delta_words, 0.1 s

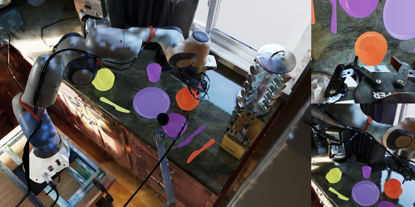R 167 1175 849, -2 100 -1, -76 -1 65, 88. Camera 1292, 0 84 55, 100 0 0

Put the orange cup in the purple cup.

R right 3 down 35 away 1 tipright 1 open 1
